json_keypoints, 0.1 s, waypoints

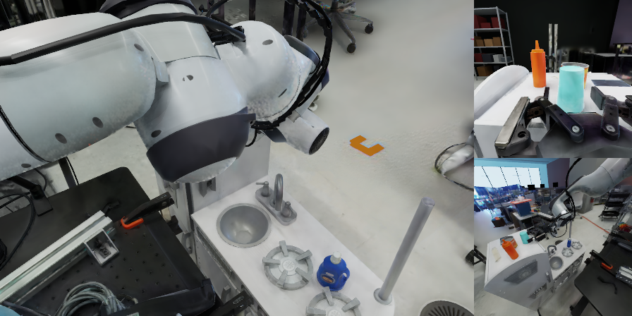R 627 404 406, -12 99 0, 99 12 0, 73. Camera 190 -365 924, 40 62 -67, 84 -54 0
{"arm": {"points": [641.5, 284.6, 405.1, 581.2, 398.3, 405.5, 673.4, 409.3, 405.5]}}

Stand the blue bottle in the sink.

{"arm": {"points": [641.3, 284.1, 407.7, 580.8, 397.8, 407.6, 673.7, 408.8, 408.1]}}
